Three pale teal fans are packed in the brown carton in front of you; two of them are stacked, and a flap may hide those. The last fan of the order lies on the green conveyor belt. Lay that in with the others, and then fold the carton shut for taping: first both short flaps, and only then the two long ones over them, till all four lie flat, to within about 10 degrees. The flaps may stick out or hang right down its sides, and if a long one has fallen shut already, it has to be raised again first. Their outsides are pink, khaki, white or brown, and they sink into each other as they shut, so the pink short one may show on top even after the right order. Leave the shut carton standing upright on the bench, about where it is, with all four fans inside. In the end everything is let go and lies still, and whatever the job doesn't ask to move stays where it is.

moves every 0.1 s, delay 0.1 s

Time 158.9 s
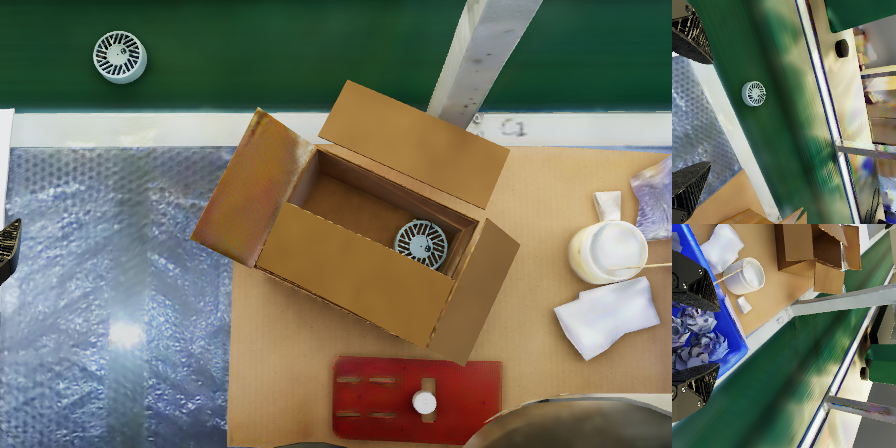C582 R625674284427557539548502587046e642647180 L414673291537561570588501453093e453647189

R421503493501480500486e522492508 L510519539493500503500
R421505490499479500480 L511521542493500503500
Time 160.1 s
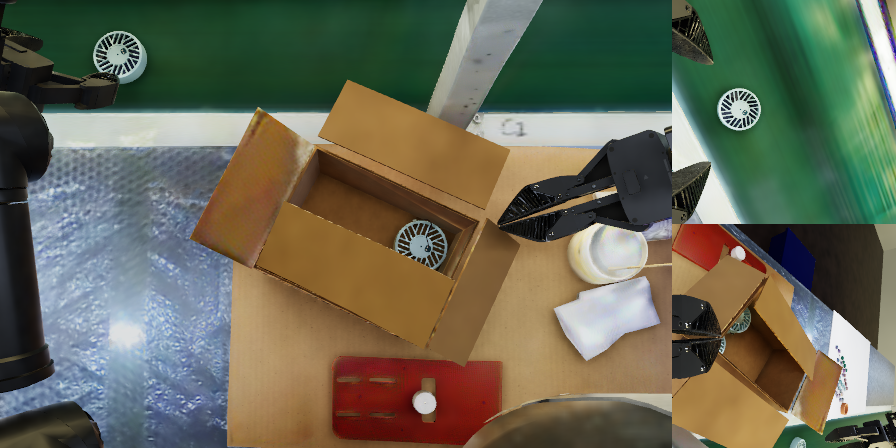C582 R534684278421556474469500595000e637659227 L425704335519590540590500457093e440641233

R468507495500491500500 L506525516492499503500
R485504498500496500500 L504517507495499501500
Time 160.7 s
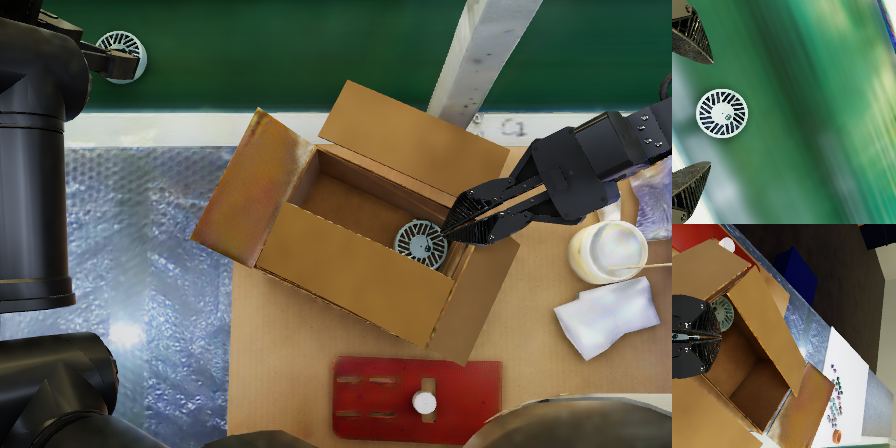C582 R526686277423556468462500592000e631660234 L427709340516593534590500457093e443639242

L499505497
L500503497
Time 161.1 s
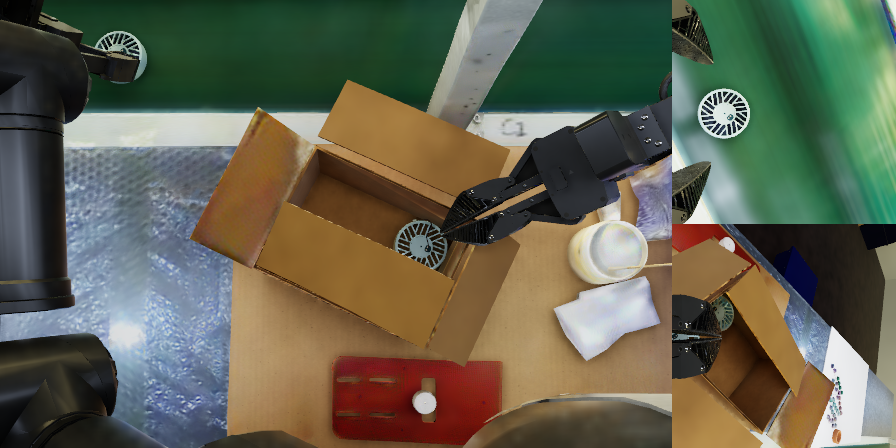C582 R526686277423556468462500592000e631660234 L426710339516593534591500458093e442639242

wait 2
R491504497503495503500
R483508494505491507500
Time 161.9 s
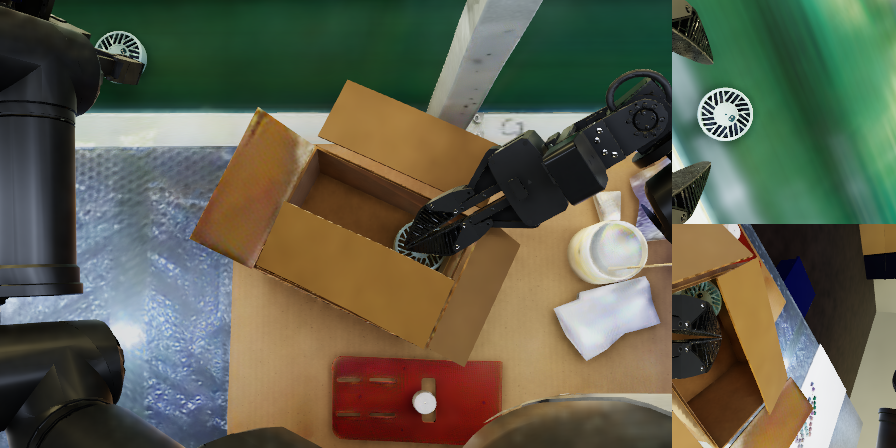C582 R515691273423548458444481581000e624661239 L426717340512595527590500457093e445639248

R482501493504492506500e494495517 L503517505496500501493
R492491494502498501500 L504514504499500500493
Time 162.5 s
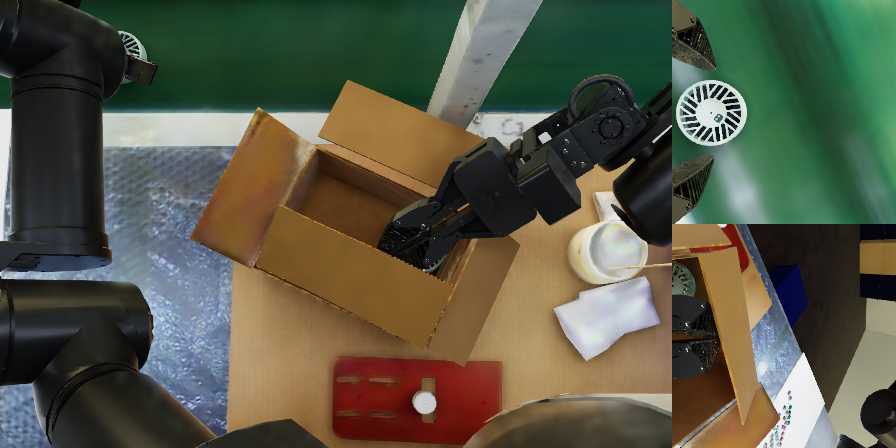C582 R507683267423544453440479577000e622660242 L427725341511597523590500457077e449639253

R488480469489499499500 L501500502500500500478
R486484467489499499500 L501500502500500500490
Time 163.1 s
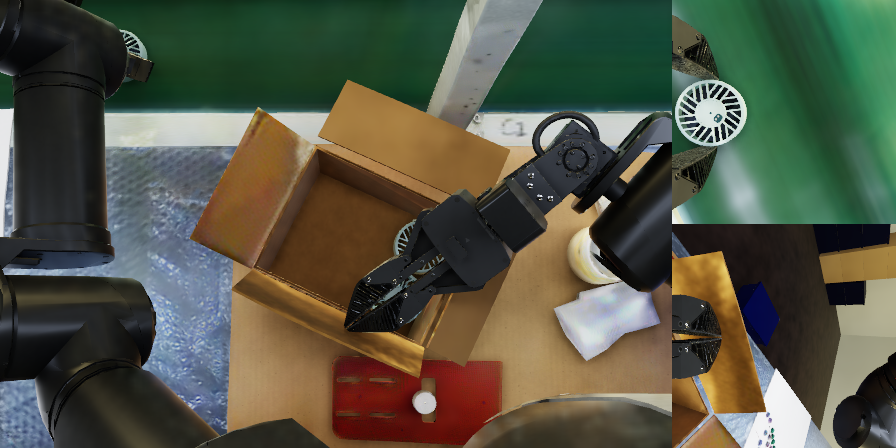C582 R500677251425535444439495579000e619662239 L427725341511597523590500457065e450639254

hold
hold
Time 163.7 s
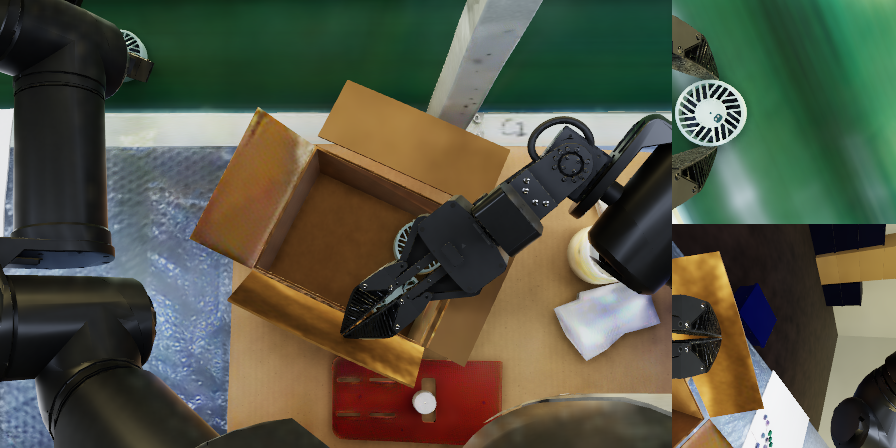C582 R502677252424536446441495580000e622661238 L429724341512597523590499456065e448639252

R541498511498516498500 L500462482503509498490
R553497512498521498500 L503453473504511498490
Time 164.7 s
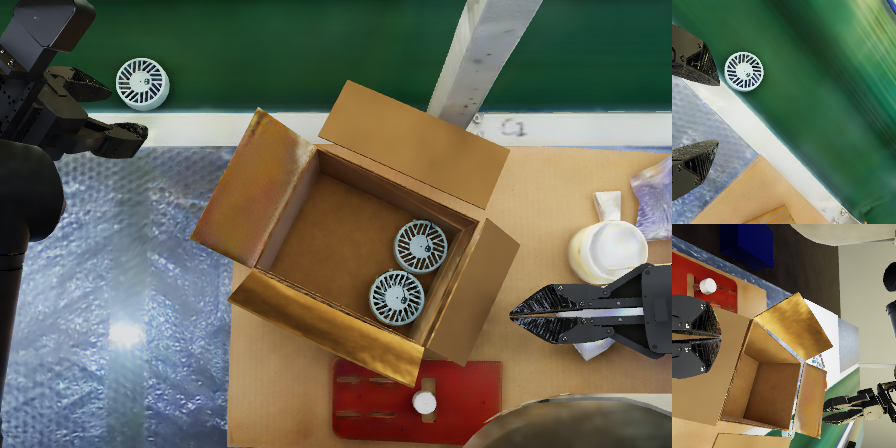C582 R542681261408540501501499600000e658642193 L441693313531591526570497428055e431632214

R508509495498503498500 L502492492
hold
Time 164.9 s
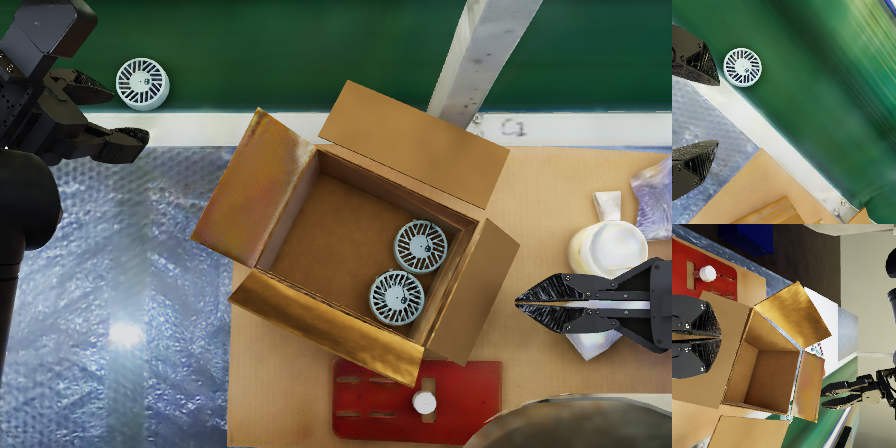C582 R544683259409541503504501600000e659642192 L441691311531591526568498427055e431631213

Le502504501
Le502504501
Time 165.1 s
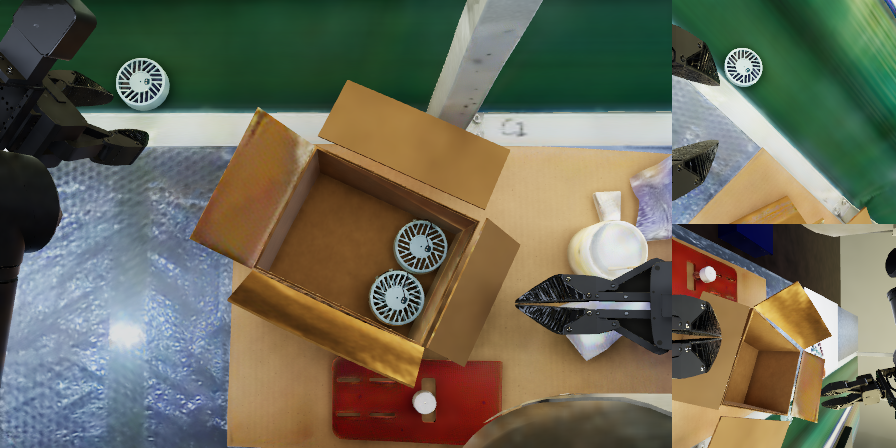C582 R544683259409541503503501600000e659642192 L441691311531591526568498427055e431632213

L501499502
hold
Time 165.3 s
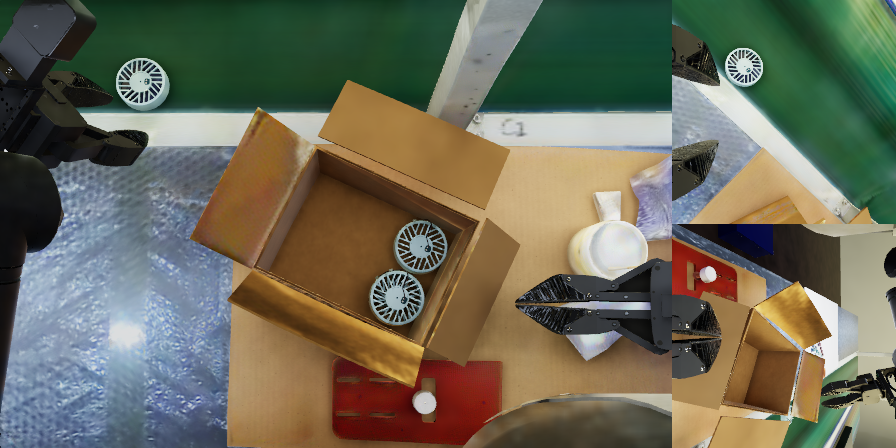C582 R544683259409541503504501600000e659641192 L441691311532591526568497427055e432632213

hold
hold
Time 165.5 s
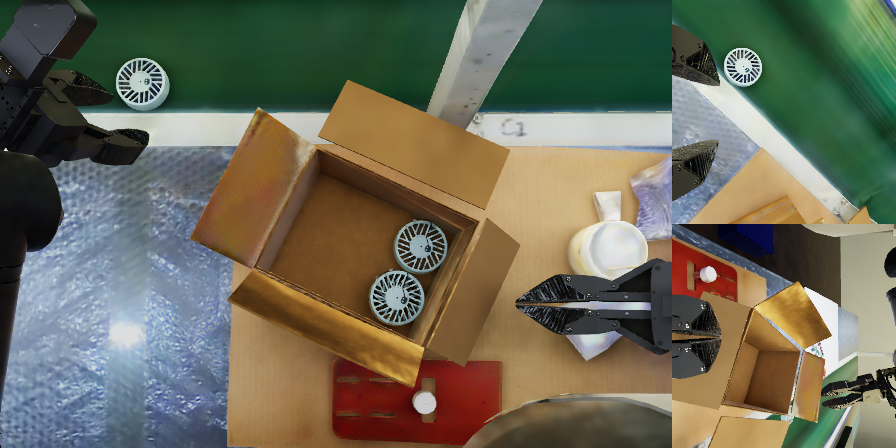C582 R544683259409541503504501600000e659641192 L441691311531591527568498427055e432632213

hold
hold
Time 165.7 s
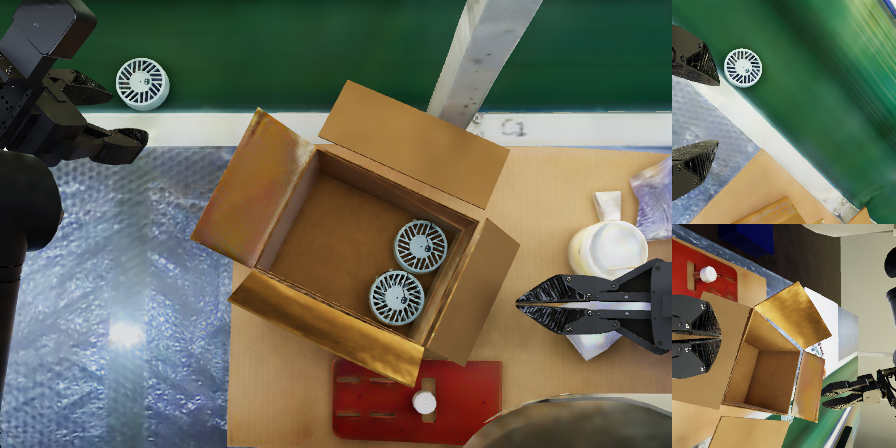C582 R544683259409541503504501600000e659641192 L441691311531591527568498427055e432632213

hold
R505513498500505500500 L497508506499496501517
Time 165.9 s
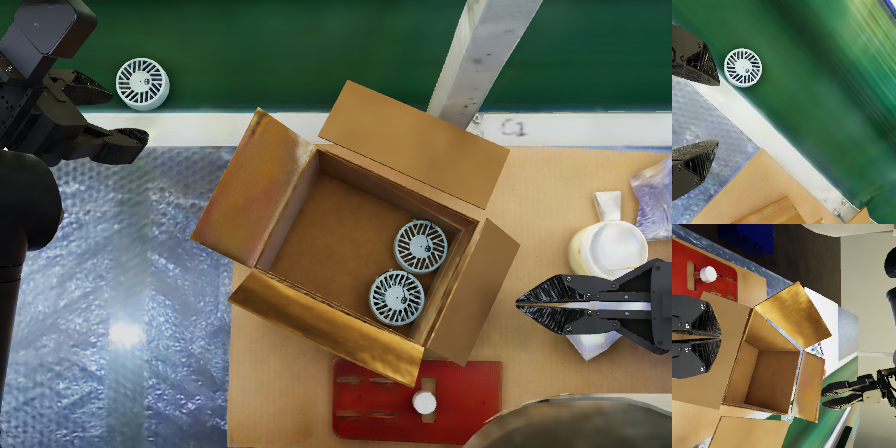C582 R544683259409541503504501600000e659641191 L441691311531591526568498427055e432632213

R509525496499510499500 L493516513498493501517
R511545492495517497500 L490526522498489502525
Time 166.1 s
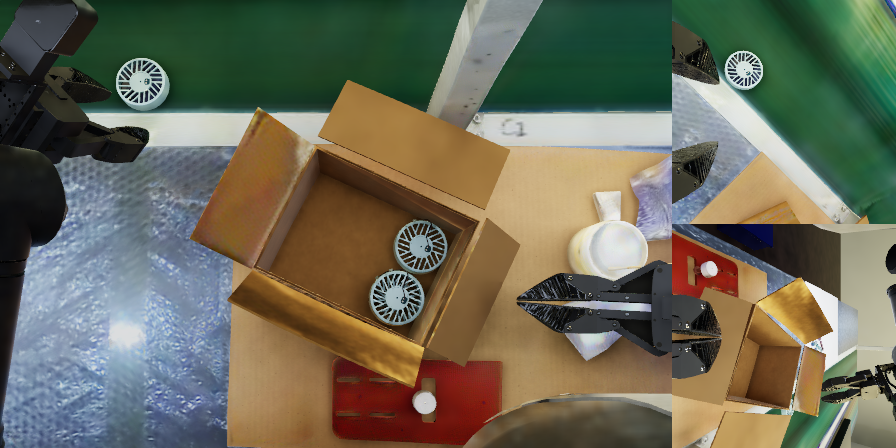C582 R546688259410542510511500599000e658640188 L440694314529592527572498430066e432633216

R508554493495523497500 L488532528497486503518
R497549493495518498500 L490534529497486503519
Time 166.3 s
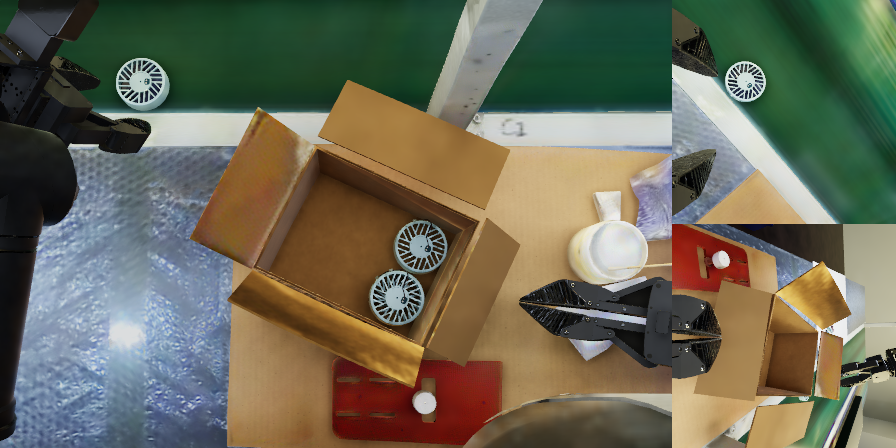C582 R548698260414544524528501596000e655638181 L437700319524593528579499438079e434635222

R485538496495511500500 L490533529497486503513
R479522505498505501500e472519494 L493526523498489502508
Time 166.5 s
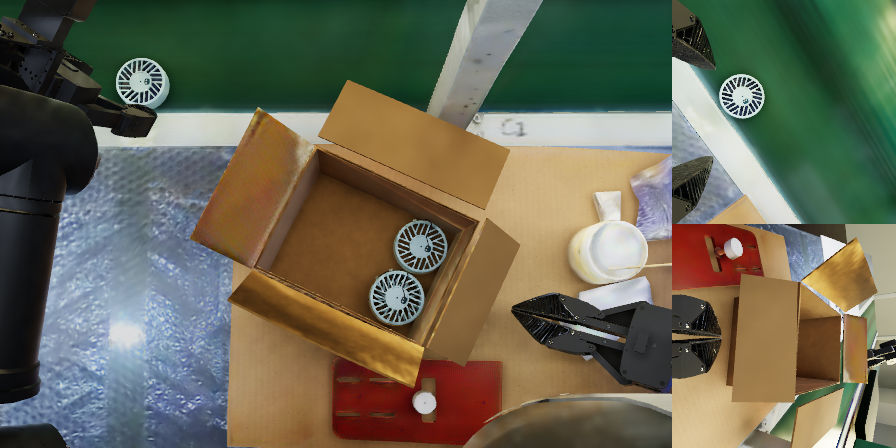C582 R546707258416546530536505593000e650640177 L435707325518594529585500447089e437638229

R478514507e476519501 L496519517499492501500
R486506506 L497509508499496500500
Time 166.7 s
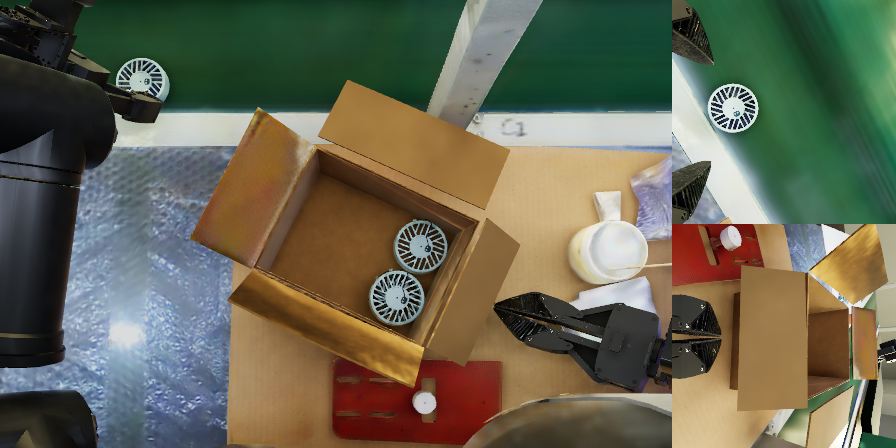C582 R542710260417546531537505593000e645643177 L434711329515594529588500452092e440640233

R494502502 L499503502
hold
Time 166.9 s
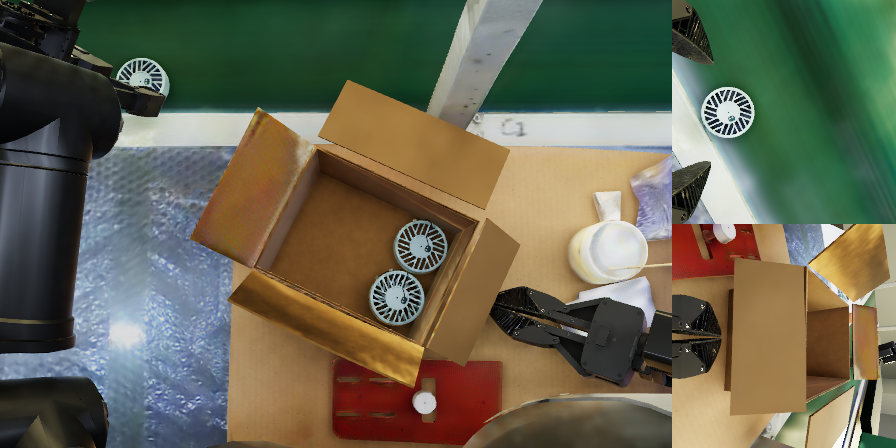C582 R541710260416545531537505593000e644645178 L434712329516595529588500453092e441641235

hold
hold
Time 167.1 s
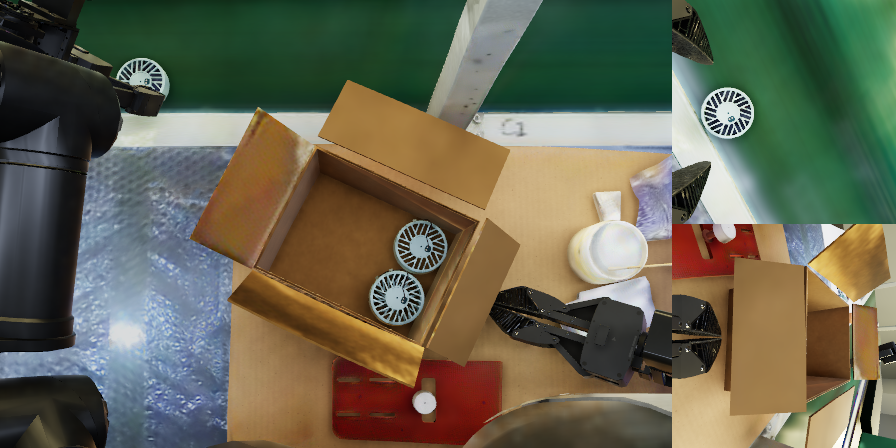C582 R540710260416545531537505593000e644645178 L433712329516595528588500453092e441640235

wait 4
L502511503497500502500
L503523506494500503500
L505525506495500502492
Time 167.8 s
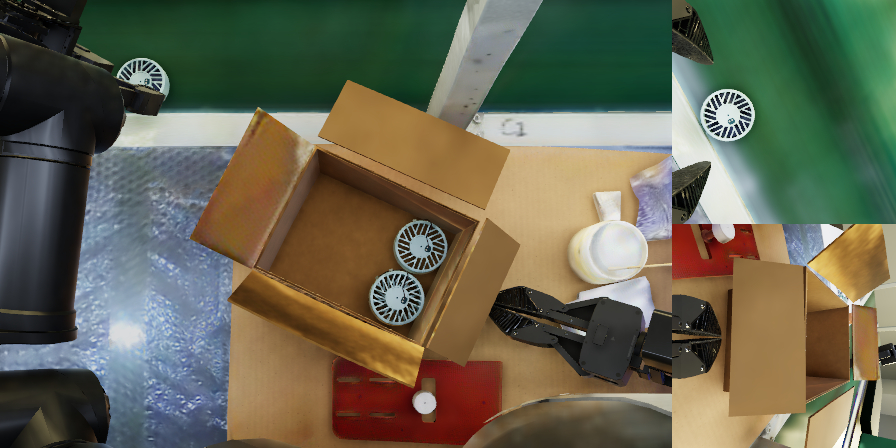C582 R540710260416545531537505593000e643645178 L434716330513596525588500453092e442641238

L504521505498500501492
L502518503499500501489
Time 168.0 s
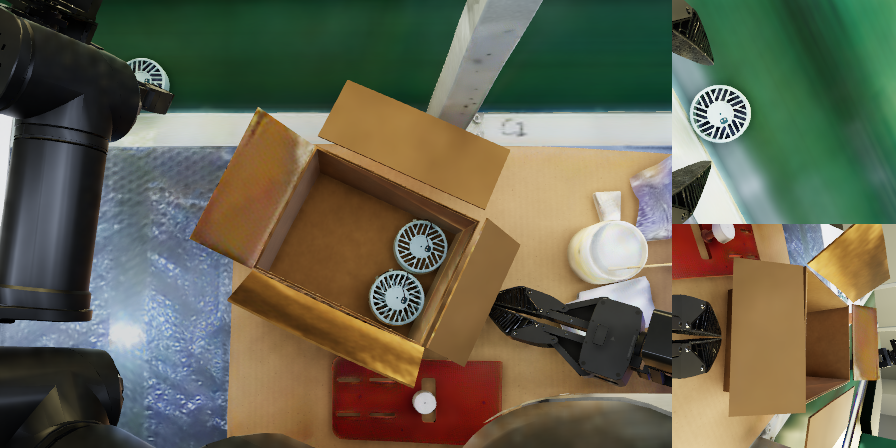C582 R540710260416545531537505593000e643645178 L434720331513596523588500453088e444642241

L502517502499500500492
L502510502500500500466
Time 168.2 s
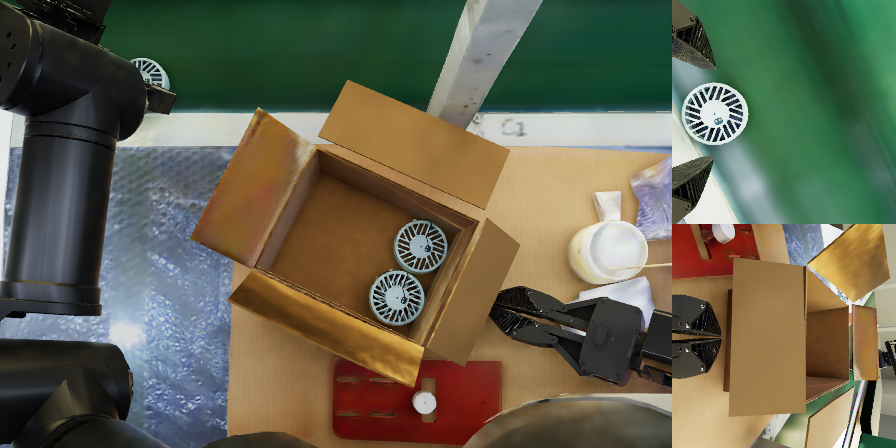C582 R540710260416545531537505593000e643645178 L435724332512597522588500452082e445642242

L501504501500500500468
L500501500500500500476
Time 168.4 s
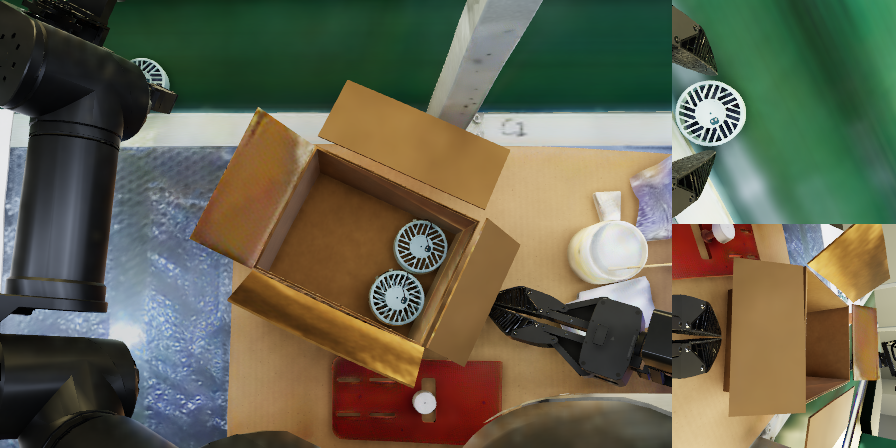C582 R540710260416545531537505593000e643645178 L435725332512597523588500452065e446643242

L500501499500500500486
L500501499500500500486
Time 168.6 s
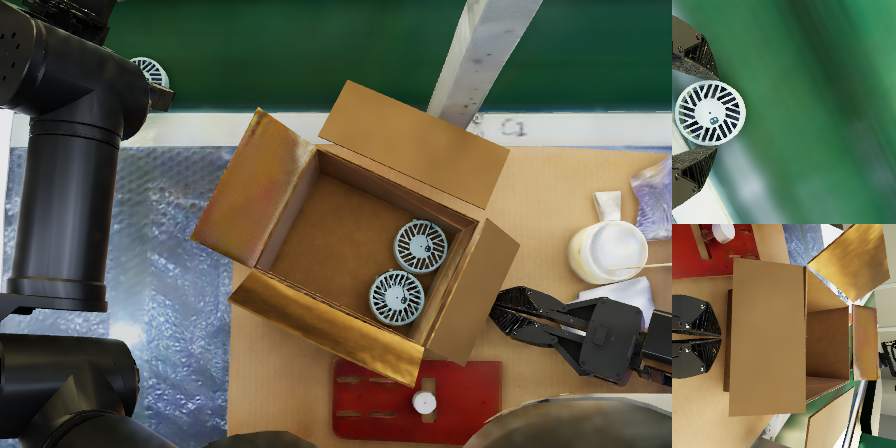C582 R540710260416545531537505593000e643645178 L435725332513597523588500452065e445643242

L500501500500500500486
L500490495501502500490
L501478491502505499490
L502461482503510498490
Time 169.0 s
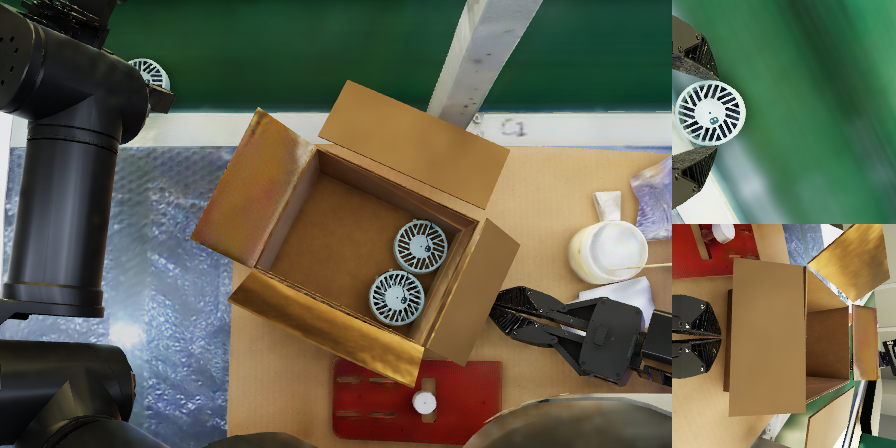C582 R540710260416545531537505593000e643645178 L436721330514596523586499449065e443641239

L505450475504513497490
L510448466505514497490
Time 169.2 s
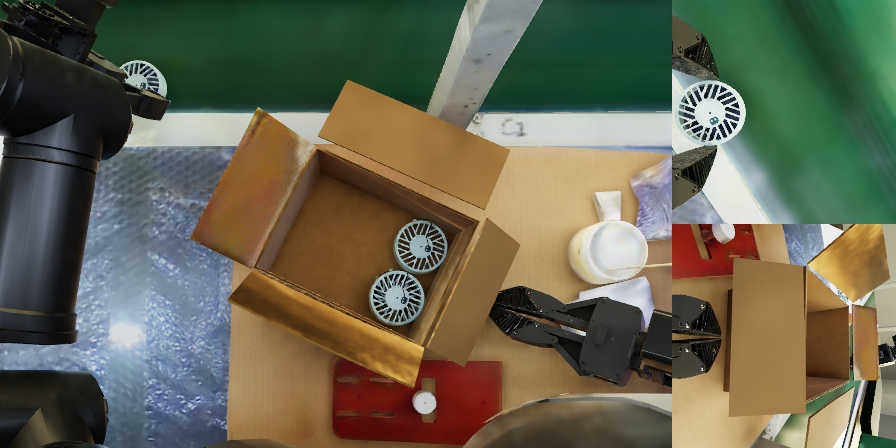C582 R540710260416545531537505593000e643645178 L437711325520595524581498442065e438638231

L515449459505515497490
L518452455505515497490
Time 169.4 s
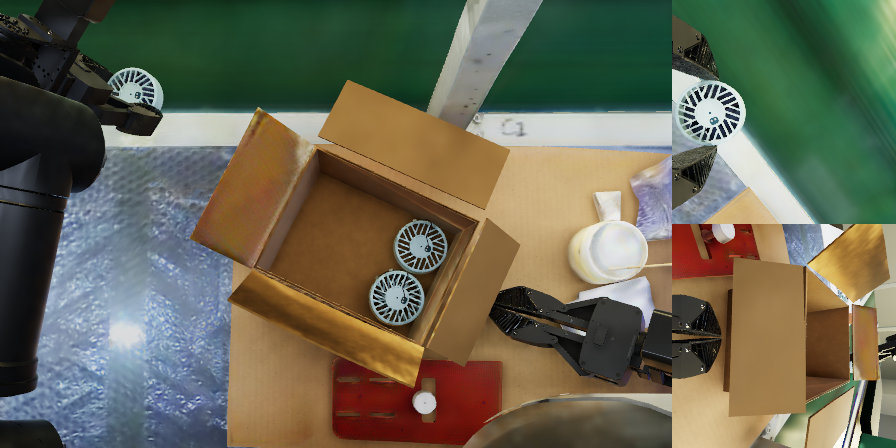C582 R540710260416545531537505593000e643645178 L441701317526594525574497433065e433634221

L519453454505515497490
L523455454505515496490
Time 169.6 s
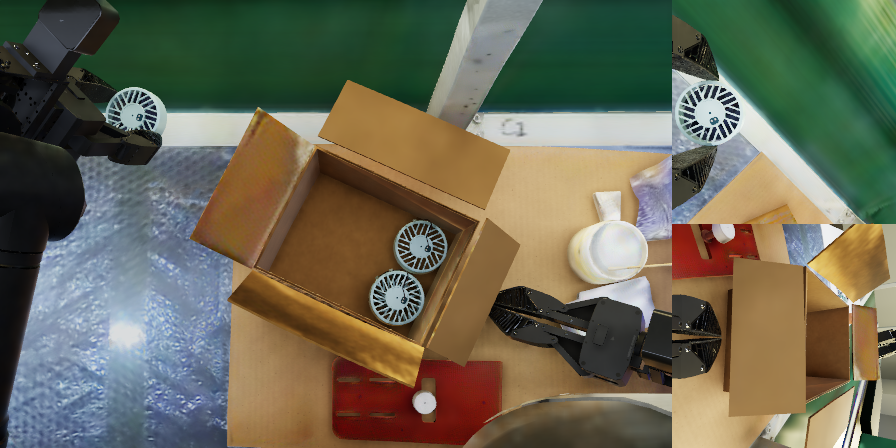C582 R540710260416545531537505593000e643645178 L445691308531592524566498425065e431631211

L526457455505515496490
L534465460505517497490
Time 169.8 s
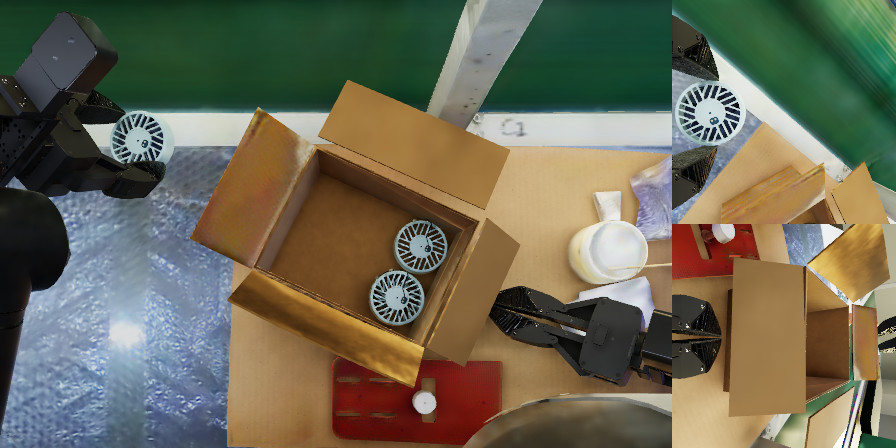C582 R540710260416545531537505593000e643645178 L450682298537590523557498418065e432630201

L540472464505518498490
L544484472502522501490
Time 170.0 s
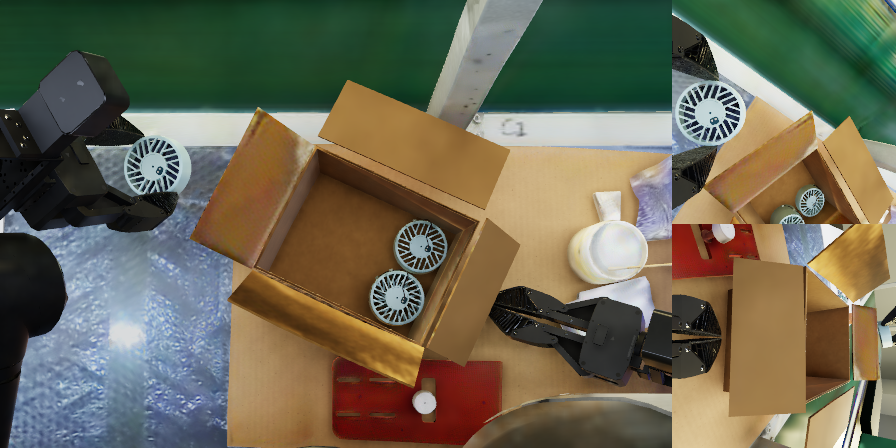C582 R540710260416545531537505593000e643645178 L458677290542588521545500411065e434630195

L545493479500525505490
L550502485498526507490e479473515
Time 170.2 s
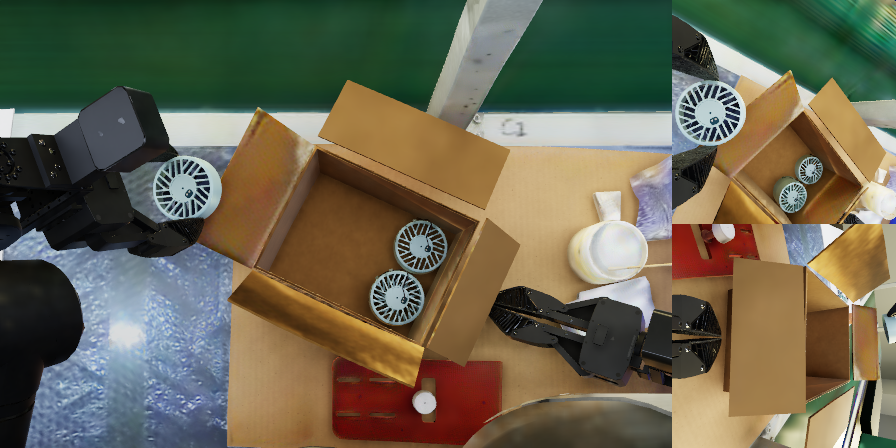C582 R540710260416545531537505593000e643645178 L467675286542590514529502404065e433627194

L555507487498526507490e473469528
L556511489498526507490
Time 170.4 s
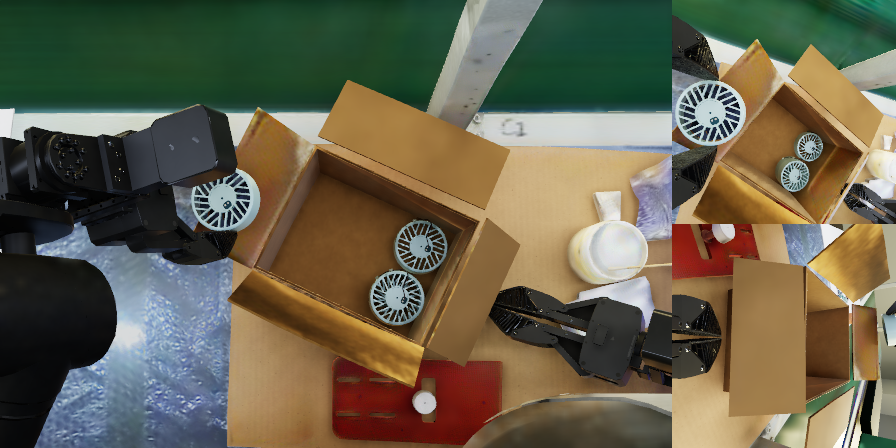C582 R540710260416545531537505593000e643645178 L478676284539592507512502401065e428622199

L556514490498525506490
L542511493498519505490
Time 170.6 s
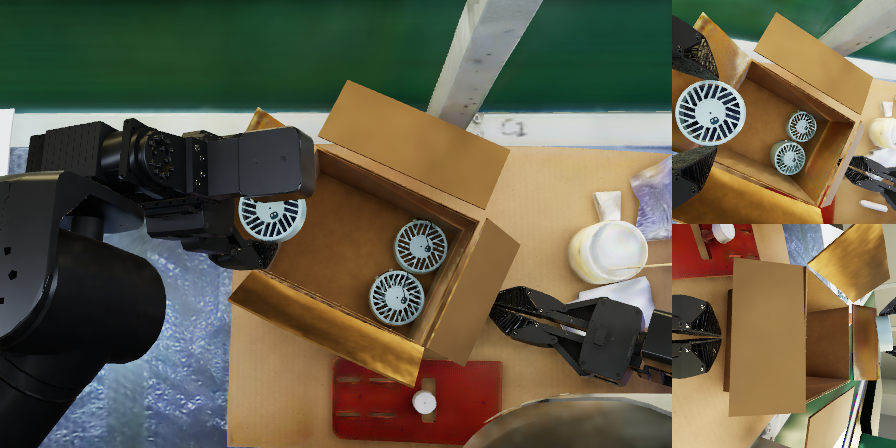C582 R540710260416545531537505593000e643645178 L489679282536593500494502400065e424615209

L527507494498514504490
L512503498500507503490
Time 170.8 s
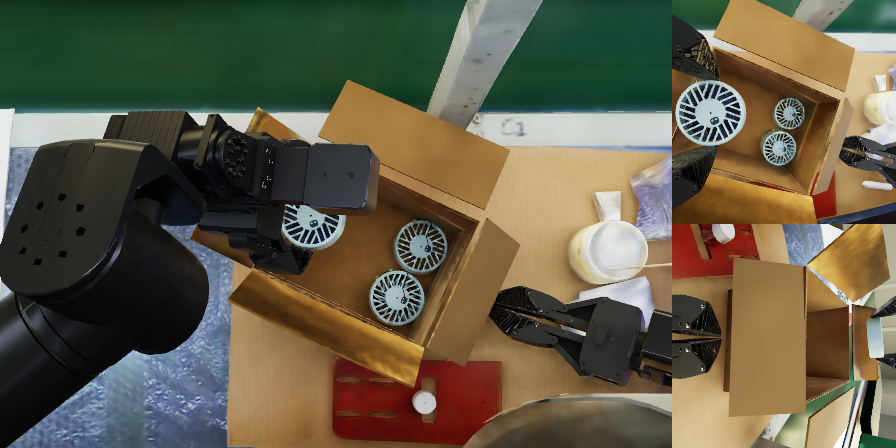C582 R540710260416545531537505593000e643645178 L496680280534594495485500401065e422610218

L502501499500503502490
hold
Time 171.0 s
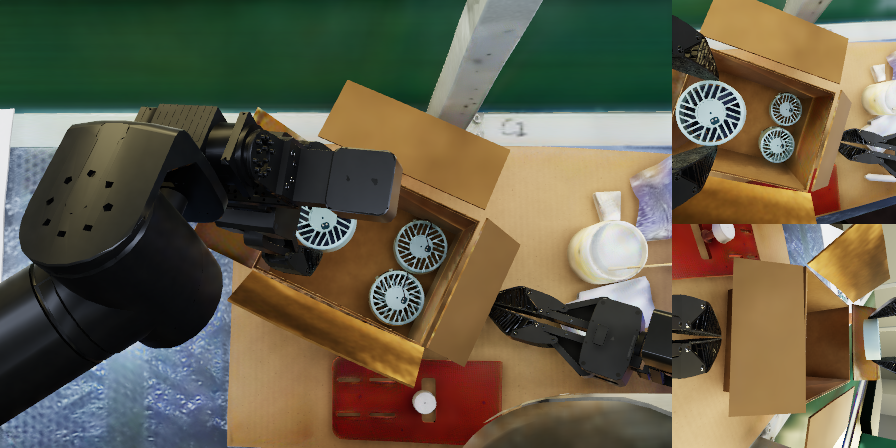C582 R540710260416545531537505593000e643645178 L496681280532595494482500402065e421607222

hold
hold
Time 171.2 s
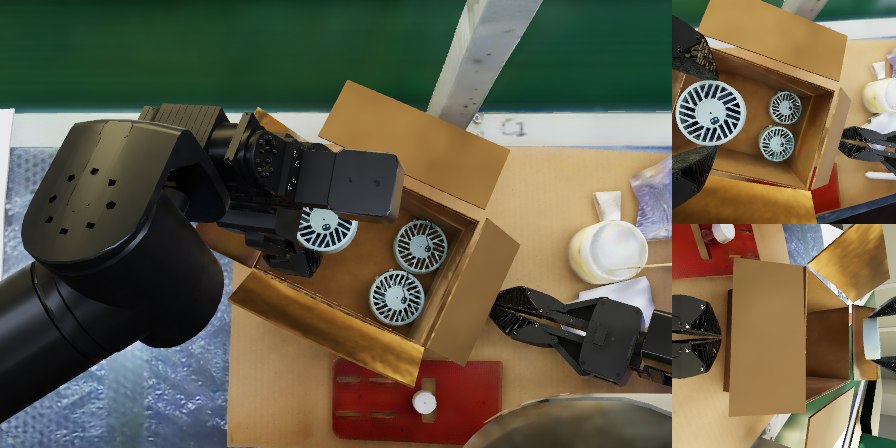C582 R540710260416545531537505593000e643645178 L496681280532595494482500402065e421607222

hold
L504508499501505501490
L508517497501510502490
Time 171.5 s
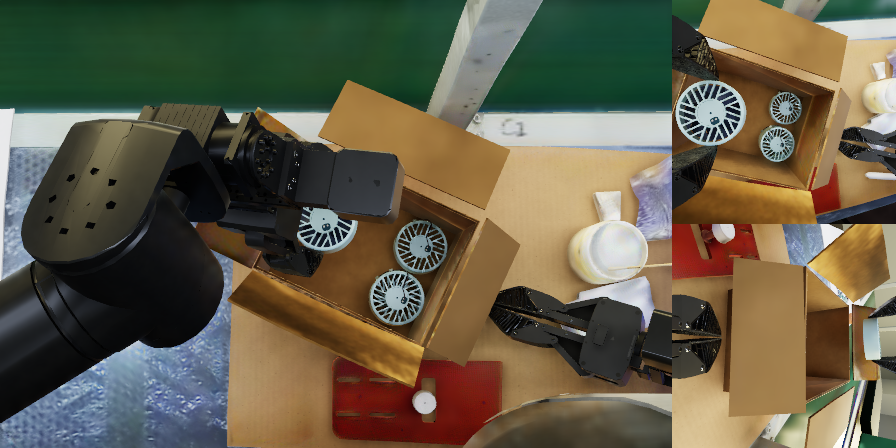C582 R540710260416545531537505593000e643645178 L497682280532595494479501402065e421605224

L509529493500517504490
L513538493500521504490
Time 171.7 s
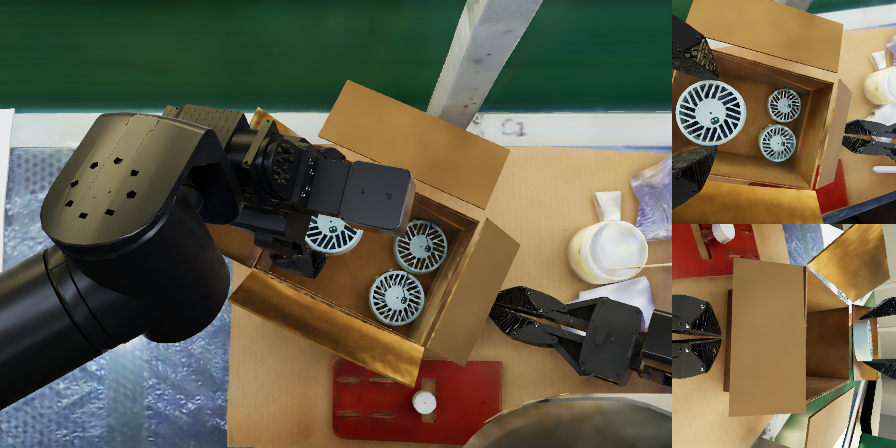C582 R540710260416545531537505593000e643645178 L497687280527596493468502405065e422609226

L517543490498513501490
L513543493499503500490
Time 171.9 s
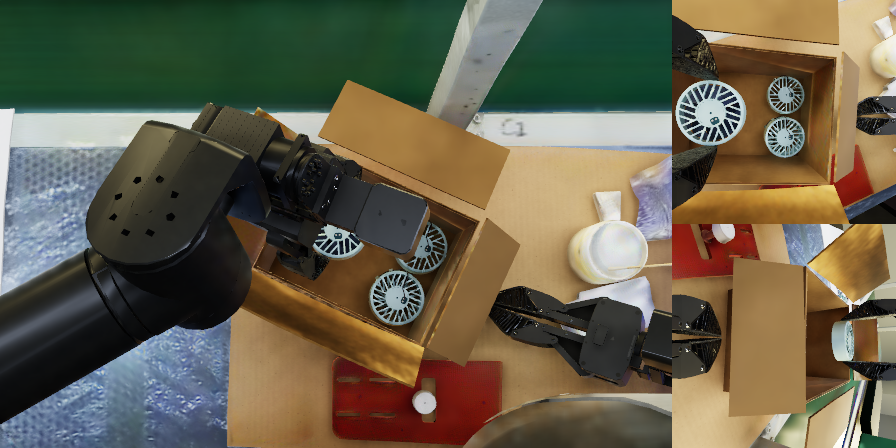C582 R540710260416545531537505593000e643645178 L501695279524596490458501409065e425617226

L508543494
L507543494
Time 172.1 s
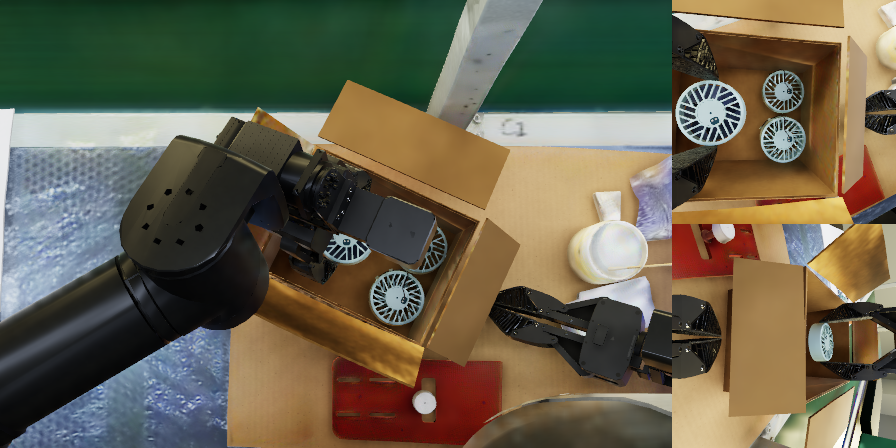C582 R540710260416545531537505593000e643645178 L502704278524597490458501409065e427623226

L504537494498500501490
L503530495
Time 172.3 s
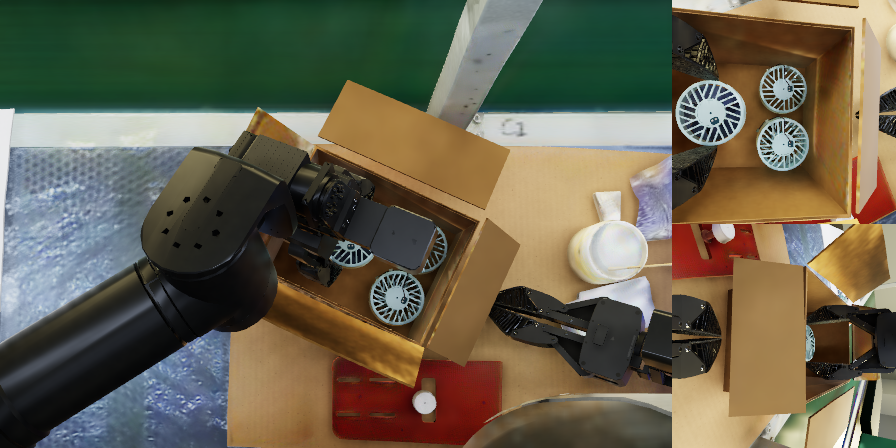C582 R540710260416545531537505593000e643645178 L503712277523597489458500409065e429627225

L504521497
L503517499
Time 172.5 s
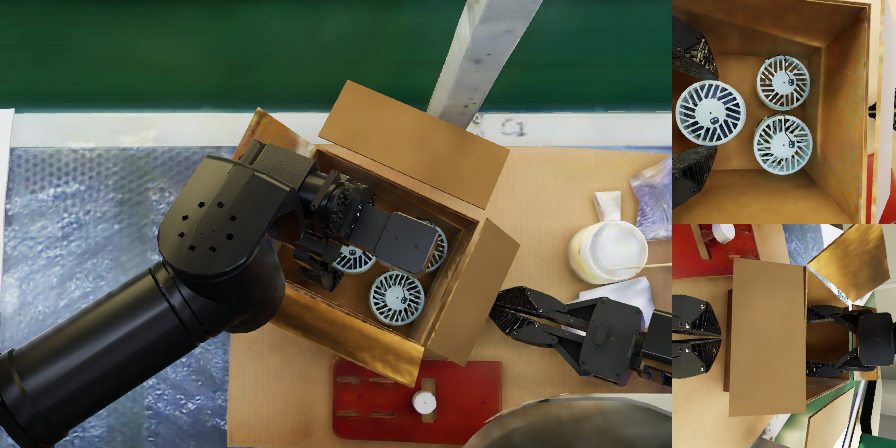C582 R540710260416545531537505593000e643645178 L503716277523597489458499409065e431630225

L502515499
L501514499
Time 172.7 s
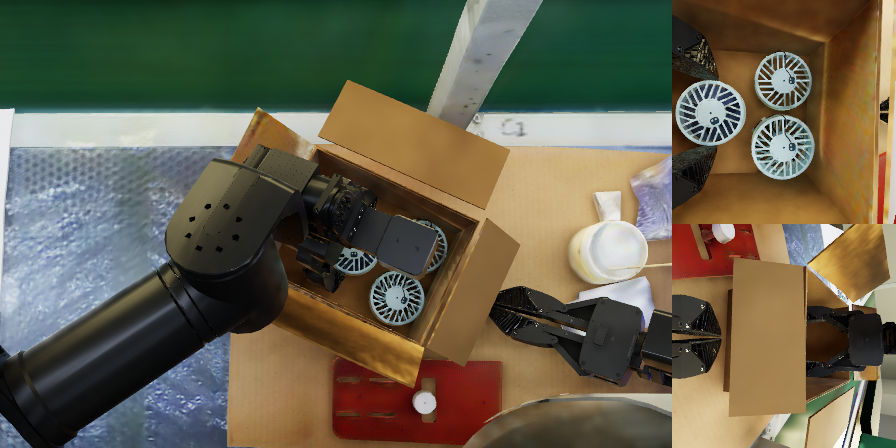C582 R540710260416545531537505593000e643645178 L504719277523597489458500409065e432632225

L501509499500500500514
L501504499500500500507
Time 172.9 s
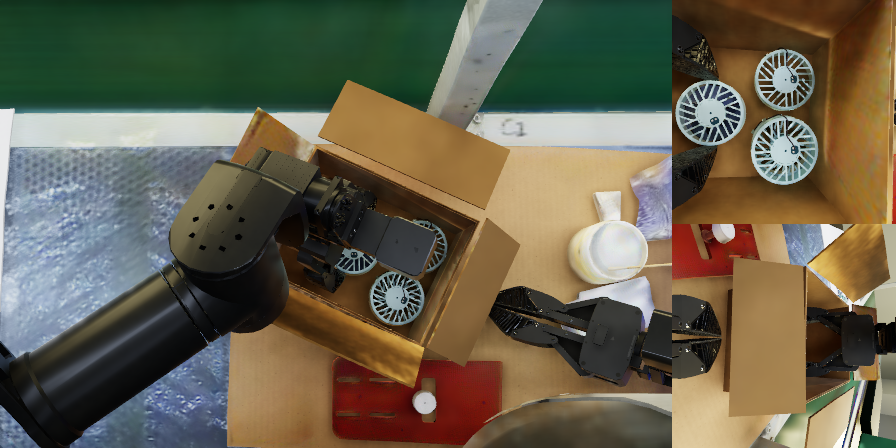C582 R540710260416545531537505593000e643645178 L503721277523597489458500409066e432632225

hold
hold
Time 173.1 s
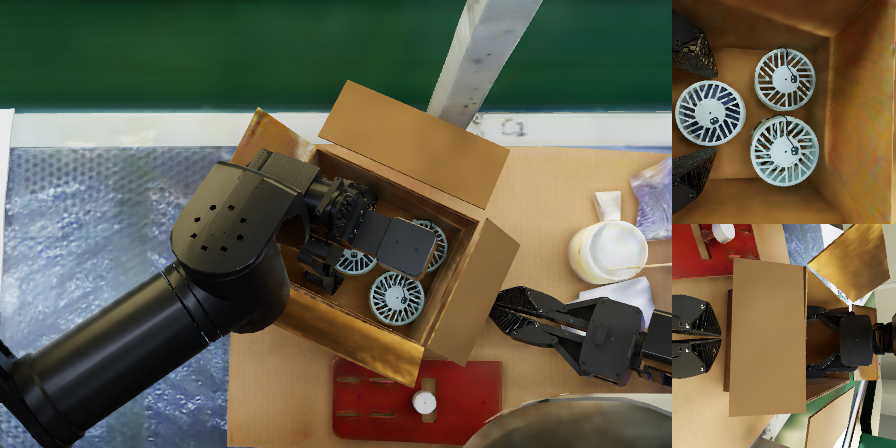C582 R540710260416545531537505593000e643645178 L504721277523597489458500409072e432633224

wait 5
L500488500
L500476500
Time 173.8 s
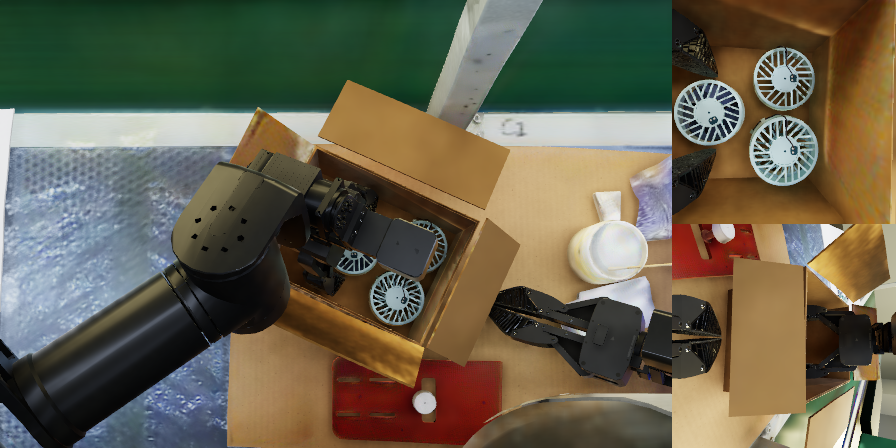C582 R540710260416545531537505593000e643645178 L504720276523597488458499409071e432632224

L498460502500499498485
L497452503499499497485
